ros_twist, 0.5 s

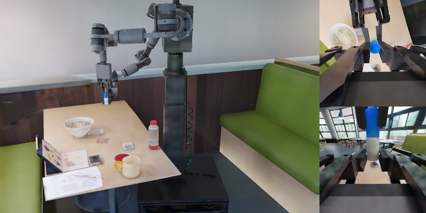R 501 -3 268, 9 99 -11, 100 -9 0, 26. L 503 7 331, 1 -10 -100, -97 24 -3, 19. Base. Camera 223 1920 934, -4 -94 -34, -100 4 0

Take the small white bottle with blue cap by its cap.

right_twist: {linear: {x: -0.001, y: -0.005, z: -0.007}, angular: {x: -0.01, y: 0.01, z: 0.00}}
right_gripper: {position: 0.022}
left_twist: {linear: {x: 0.000, y: 0.000, z: -0.001}, angular: {x: 0.00, y: 0.00, z: -0.01}}
left_gripper: {position: 0.045}
cmd_vel: {linear: {x: 0.000, y: 0.000}, angular: {z: 0.000}}
